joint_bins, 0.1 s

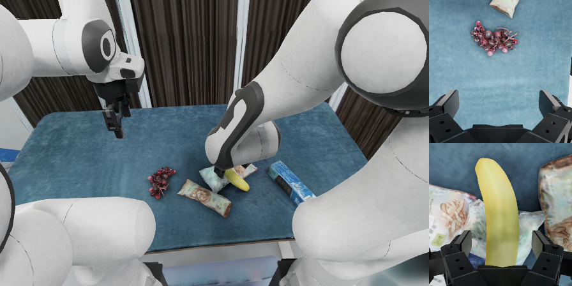R joints 3 -3 31 -162 16 168 107, 341 -35 89, 11 11 -99, -73 68 -1, 65. L joints 1 -41 1 -154 0 113 45, 328 263 300, -1 -1 -100, -100 -4 1, 85. Camera -205 21 749, 71 -1 -70, -2 -100 0

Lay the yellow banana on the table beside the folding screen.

128 128 128 128 128 128 129 72 128 128 128 128 128 128 128 255
